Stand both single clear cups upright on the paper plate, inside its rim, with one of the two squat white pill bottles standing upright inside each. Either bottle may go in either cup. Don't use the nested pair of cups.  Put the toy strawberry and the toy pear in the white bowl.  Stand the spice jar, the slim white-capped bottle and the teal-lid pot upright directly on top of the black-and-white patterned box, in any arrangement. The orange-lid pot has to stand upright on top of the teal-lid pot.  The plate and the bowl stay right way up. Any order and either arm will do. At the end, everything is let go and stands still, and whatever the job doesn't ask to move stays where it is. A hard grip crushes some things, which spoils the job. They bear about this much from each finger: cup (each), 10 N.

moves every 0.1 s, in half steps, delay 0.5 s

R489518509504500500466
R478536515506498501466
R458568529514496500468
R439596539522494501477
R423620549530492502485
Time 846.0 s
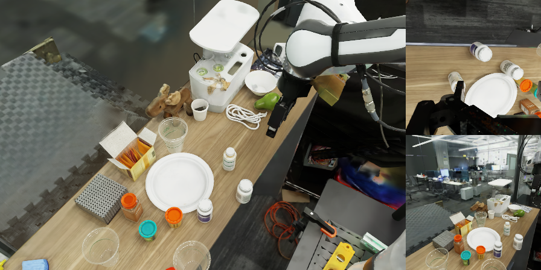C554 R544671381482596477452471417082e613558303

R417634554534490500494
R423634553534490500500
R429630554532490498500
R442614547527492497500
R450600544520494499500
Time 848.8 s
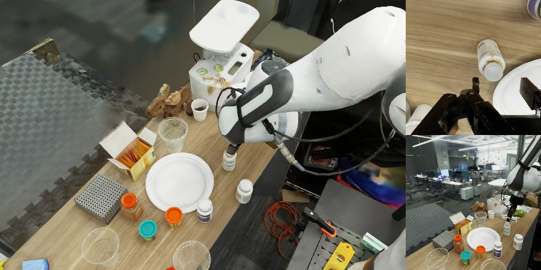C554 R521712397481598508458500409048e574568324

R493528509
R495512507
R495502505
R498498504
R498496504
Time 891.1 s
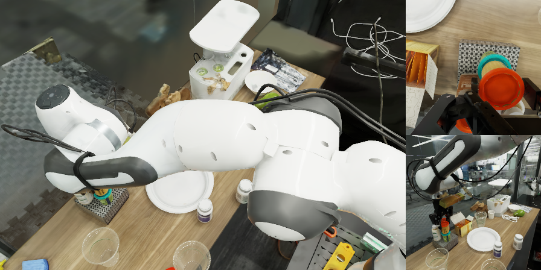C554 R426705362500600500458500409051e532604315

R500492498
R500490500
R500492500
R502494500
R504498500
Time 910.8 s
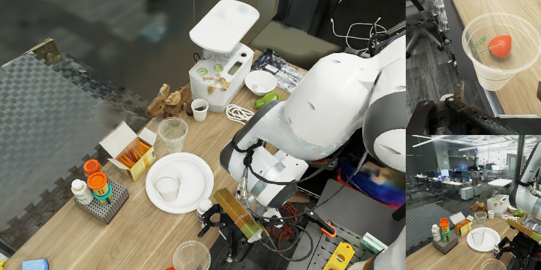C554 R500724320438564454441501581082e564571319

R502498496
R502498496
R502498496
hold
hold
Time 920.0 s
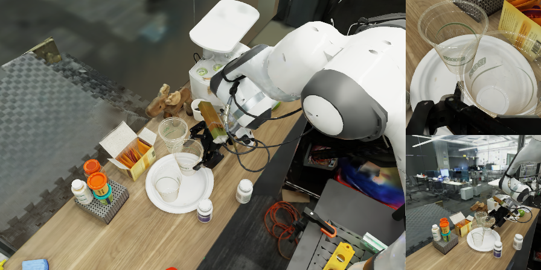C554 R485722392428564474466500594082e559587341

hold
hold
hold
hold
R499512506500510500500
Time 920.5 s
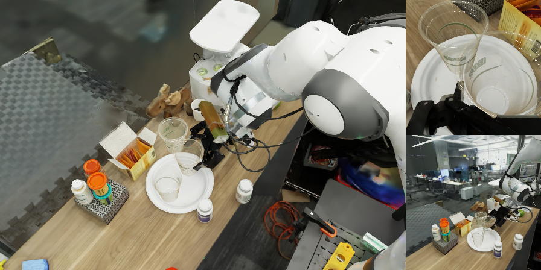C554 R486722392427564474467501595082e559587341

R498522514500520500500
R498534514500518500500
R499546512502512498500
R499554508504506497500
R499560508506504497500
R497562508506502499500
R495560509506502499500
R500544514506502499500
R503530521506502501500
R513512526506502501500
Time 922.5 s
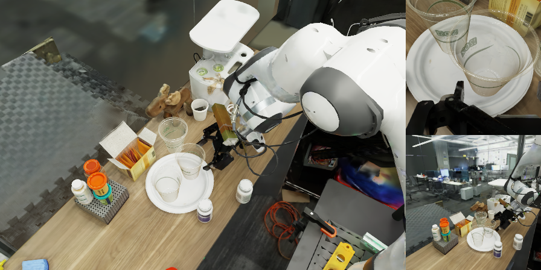C554 R497725397426565481475500597082e561586343

R500504496
hold
hold
hold
hold
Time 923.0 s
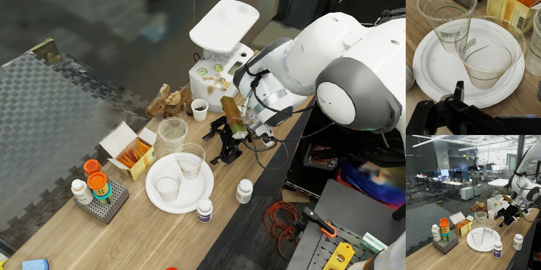C554 R500721397426564481475500597082e565583342

hold
R500502504
hold
hold
hold
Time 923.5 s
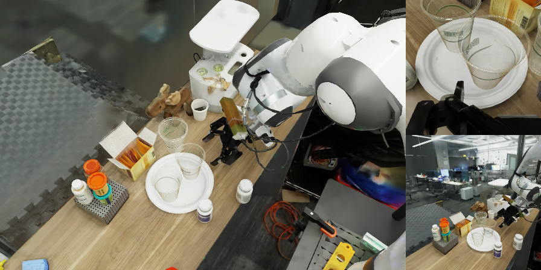C554 R500722396426564480474500597082e565583342

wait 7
R510480497
R517456494
R535438478519466496500
R553424462535432494500
R561430447547406494478
R560440439553394495478
R555458434555390495480
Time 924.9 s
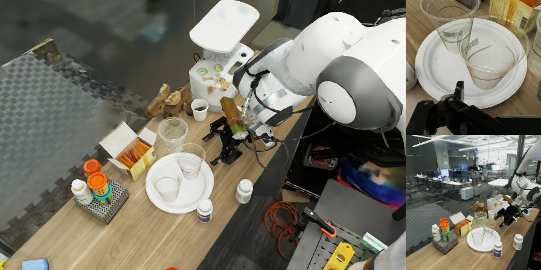C554 R500721396426564480474500596082e566582341

R551472432557386495489
R551482434557384495500
R552488440559384495500
R554490442559384495500
R554490442559384495500
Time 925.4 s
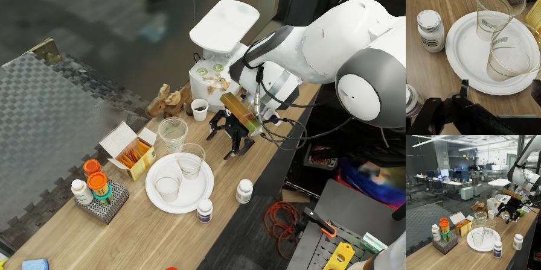C554 R509712392447576464427481566063e570576336

R556490440559384495500
R558490437557382495500
R563494431555384497500
R568498426553386497500
R559508435536416500500
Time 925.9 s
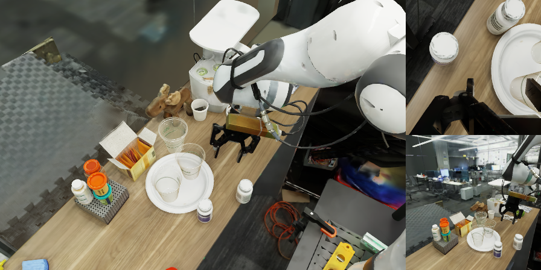C554 R518712382484594469404478483060e573569326

R545516443520446502500
R531510462507470505500
R520502482503482504500
R513494492501488504500
R509490493501492504500
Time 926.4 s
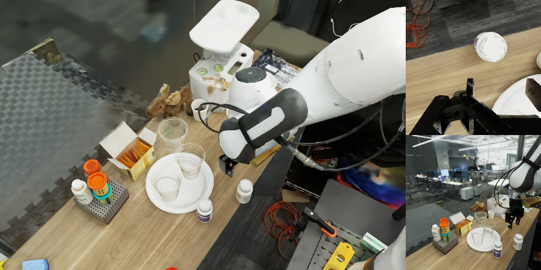C554 R526714373502600497435499424060e578565318

R507490493501494504500
R507490491502494502500
R507490491
R505492491
R503494494
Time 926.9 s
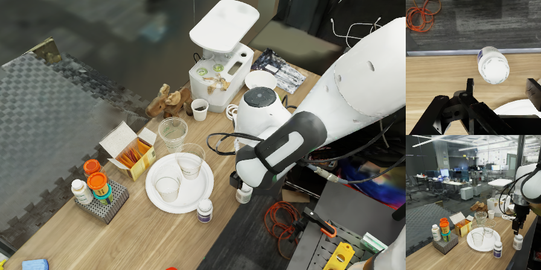C554 R529716371502600499441500419060e580563316

hold
hold
R500502504
R498504504
R498504504
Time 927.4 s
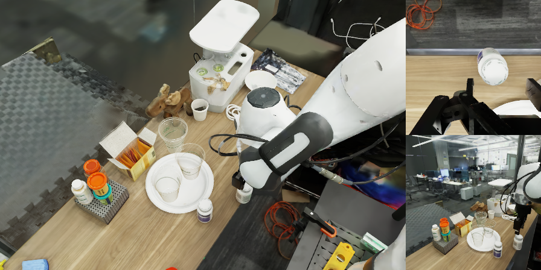C554 R530714370500600500443500418060e582563315

R498504504
R498504502
R498504502
R498504504
R498504504
R498504504
R498502502
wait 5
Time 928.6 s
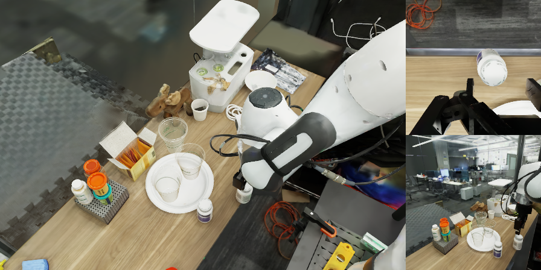C554 R530715370500600500443500418060e582562315

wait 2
R502522498
R502544498
R502560500
R502570500
R503562504
R503550508
R501530510
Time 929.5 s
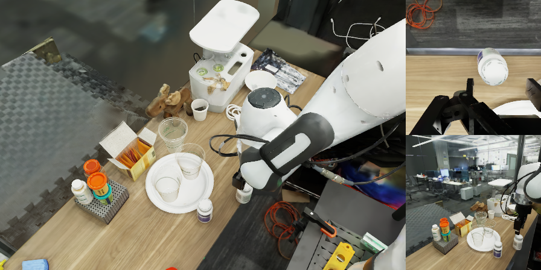C554 R529716370501600500443501418060e580563316

R499514508
R499504508
R499500506
R500498504
hold
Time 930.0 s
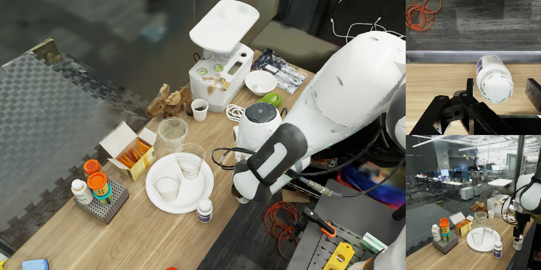C554 R530726369502600500443501418060e572567319

hold
hold
hold
hold
hold
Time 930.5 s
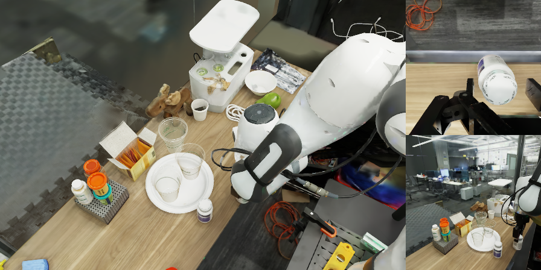C554 R530727370501600500443501418060e570568320

hold
hold
hold
R502500500500500500460
R502500500500500500460
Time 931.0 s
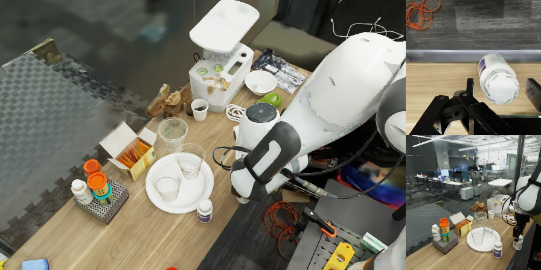C554 R530727370501600500443500418060e570568321

R502500500500500500460
R502500498500500500460
R502500498500500500460
R502500498500500500461
R502500498500500500461
R502500498500500500461
hold
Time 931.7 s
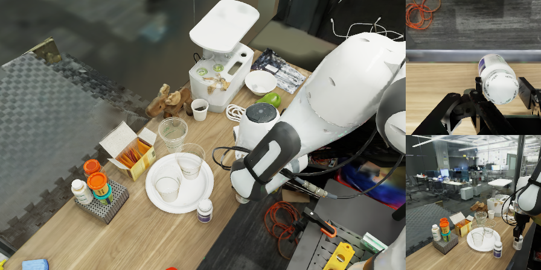C554 R530727370501600500443500418039e570568321

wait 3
R504472497
R507446493
R492398501
R475356505
R439338523
R408334539
R382358560
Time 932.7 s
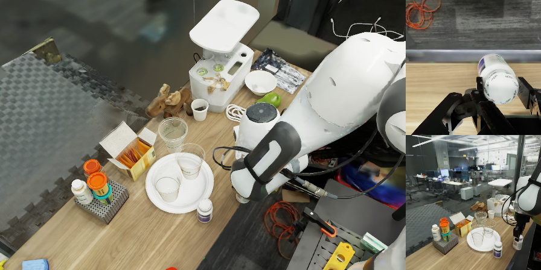C554 R530724371500600501443501418039e575566318

R366388576
R357424583499504492490
R350450586499504490490
R361492577499504490490
R374522571499502490490
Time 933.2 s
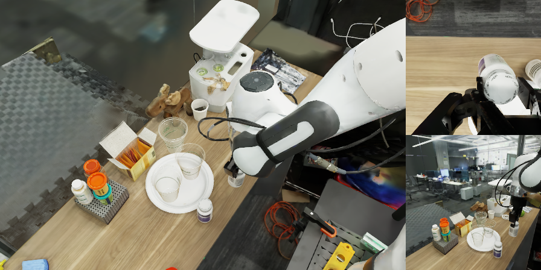C554 R518700375497600500444498417039e584562314

R413548550499502490490
R447560534497502490490
R473546521497500490490
R486526516497500492490
R488506513
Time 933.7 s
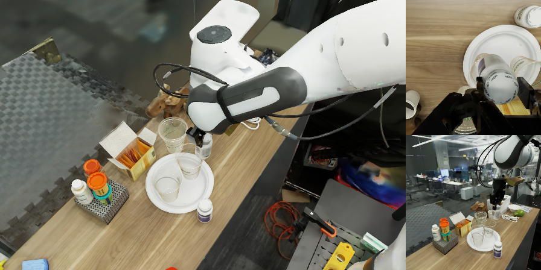C554 R494688388496600501443498418039e576565316

R491498509
R491496505
R494498503
R494500503
R496504503
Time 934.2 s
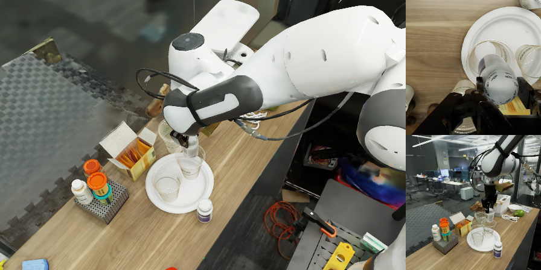C554 R489695392499600501443500418039e565571320

R498504504
R500504502
hold
hold
hold
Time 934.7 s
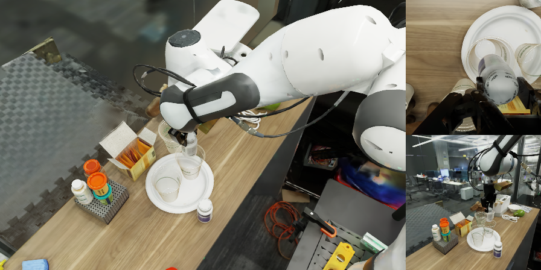C554 R488695392500600499443500418039e564571320

hold
hold
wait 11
R502500498
R502502496
R502520496
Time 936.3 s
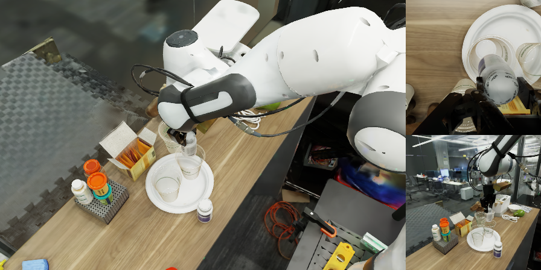C554 R487695392501600500443500418039e563572320

R502540496
R502568498
R498592502
R493608507
R493614511
R490606513
R490594515503498504490
R490578517503496504490
R488566517503496504490
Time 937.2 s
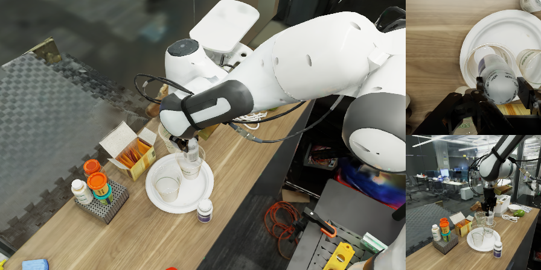C554 R489704390502600498442500418039e560574322

R488552517503496504490
R486542516503496504490
R486530518503496504490
R486522518503496504490
R486516518503496504490
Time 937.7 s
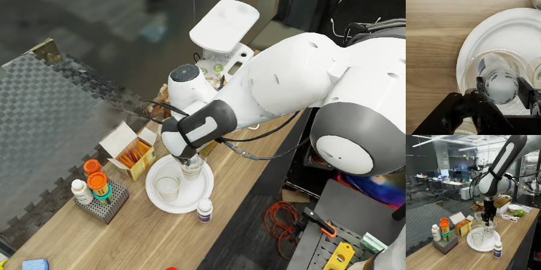C554 R490719390502600498442500419039e554580325

R486514518503496504490
R486514518503496504490
R486514518
R488514515
R493510511
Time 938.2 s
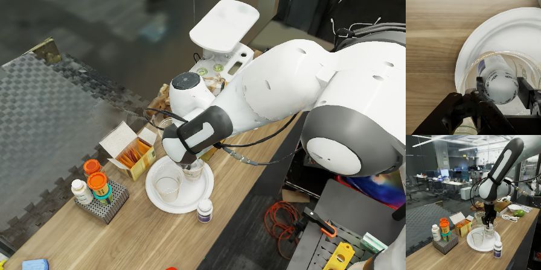C554 R490723390502600499442500419039e552583326

R495506505
hold
hold
hold
hold
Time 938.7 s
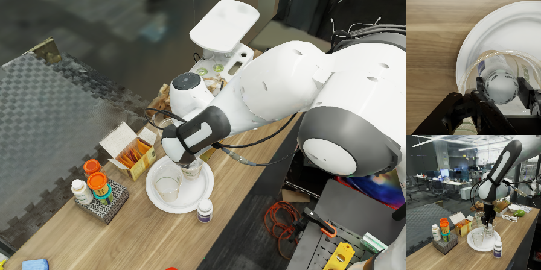C554 R488724392500600500443500418039e551584326

R502500498500500500514
R502500498500500500508
R502500498500500500508
hold
hold
hold
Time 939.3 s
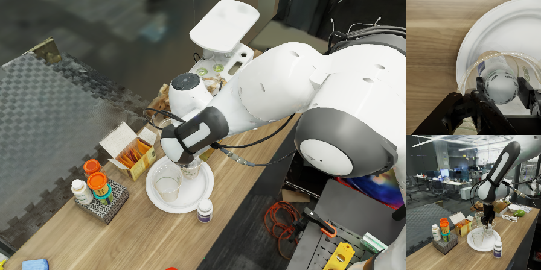C554 R488724392500600500443500418039e551584327

hold
hold
hold
hold
hold
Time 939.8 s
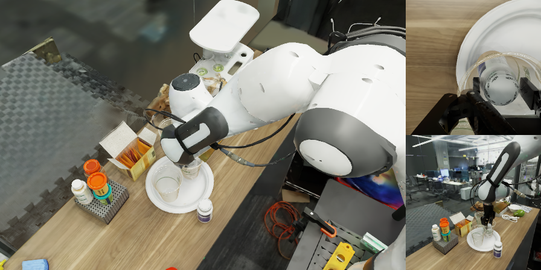C554 R487724392500600500443500418047e553582325

hold
R504472497
R507446493
R513400475
R521362458
R539376410
R553404366499502494500
R567460335499504494513
R574504324499504492513
R571530348501502494511
R564540377
R546540419
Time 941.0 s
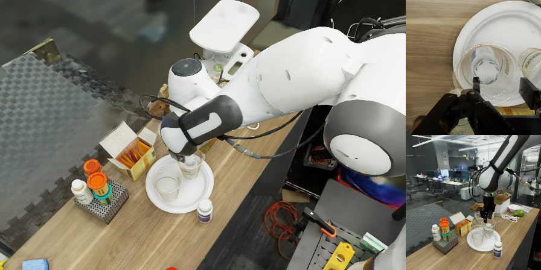C554 R487707385497600500444499417047e559575320

R532536452
R519520478
R509508493
hold
hold
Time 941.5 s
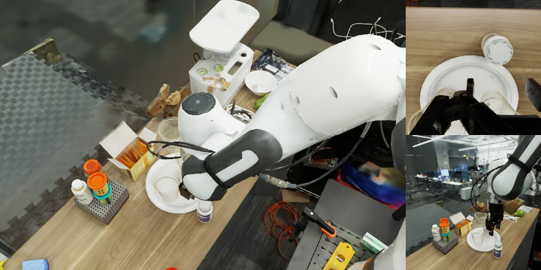C554 R497712357500600498444499417060e568567312

hold
R500520500
R502542500
R502560500
R500570500
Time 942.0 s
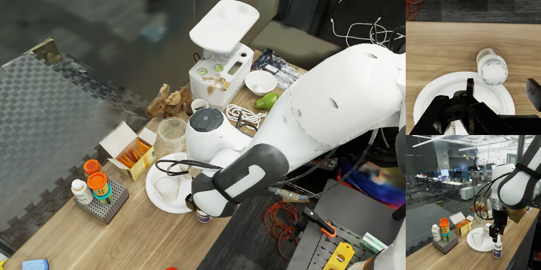C554 R499715354500600499444499417060e567567311

R500564502
R498552504
R495532507
R491518509
R489508509
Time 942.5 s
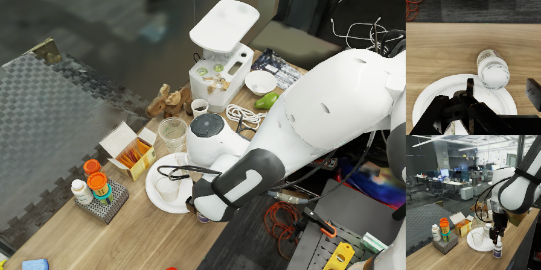C554 R500721354500600500443500418060e564569311

R489504509
R491504507
R491506507
R493506507
R495506505
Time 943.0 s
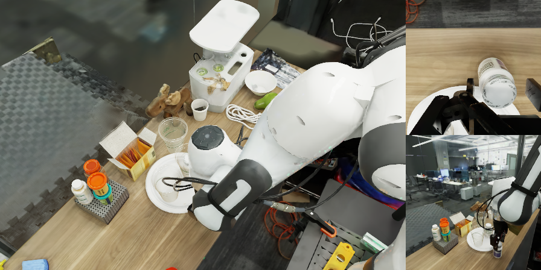C554 R500726353501600500442501418060e560572313

R498504502
hold
hold
hold
R502498498
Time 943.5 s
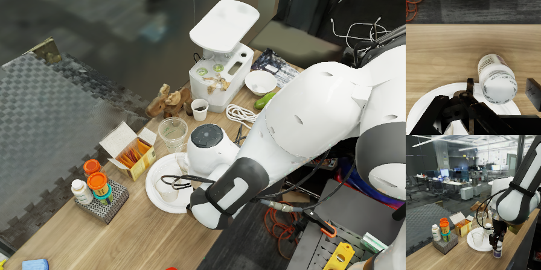C554 R499727355500600500443500418060e559572313

R502498498
R502498498
R502498498
R502498498
R502498498
R502498498
R502498498
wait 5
R500496500500502500460
R500496500500502500460
R500496500500502500460
R500498500500500500460
R502498500500500500460
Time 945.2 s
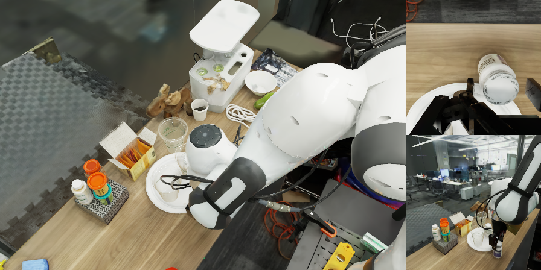C554 R499727354501600500443500418060e558573313

R502502500500500500461
R502502500502500500461
R502502500502500500461
hold
hold
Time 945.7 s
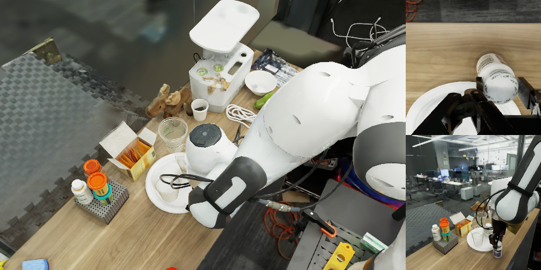C554 R499726354500600499443500418040e559573313

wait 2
R504478499
R508456497
R506412497
R505374495
R490342503
R477326509
R446344531
R417368554
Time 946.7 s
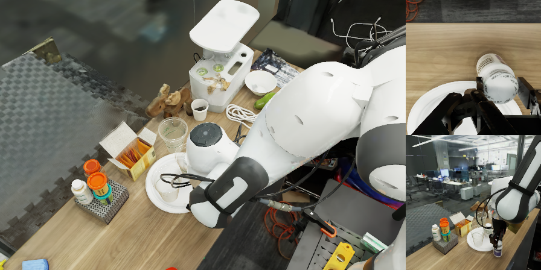C554 R499724355500600501443501418040e563570312

R394418571
R379462582
R385502578501500494490
R392530571499498494490
R417548554499498494490
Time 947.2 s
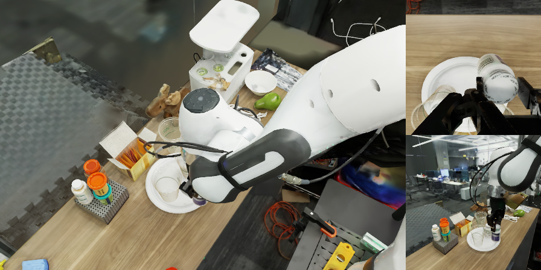C554 R491694358498600499443498418040e574564309

R439552539499496494490
R461540521499496496490
R472524513496496498490
R479510507
R483502506
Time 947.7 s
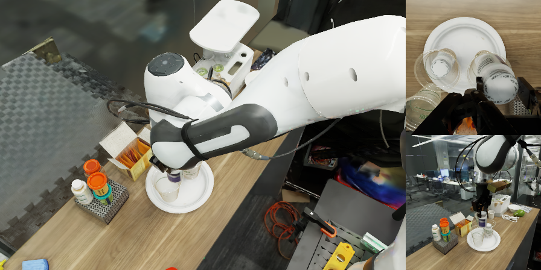C554 R475691370499600501441500419040e566568311

R485502506
R487502504
R489504505
R492506503
R494506501
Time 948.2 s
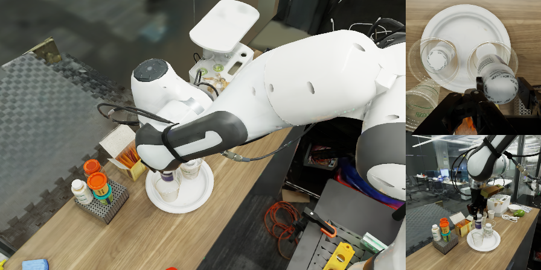C554 R473695371500600501441501419040e560572313

R496504500
hold
hold
R502496498
R504496499
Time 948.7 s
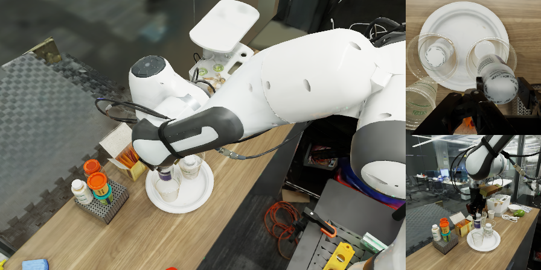C554 R471695372500600500443500418040e559573313

R504496499
R504496499
R504496499
R504496499
R504496499
R504496499
R504498499
R504498499
R504500499
R504500499
R504502500
hold
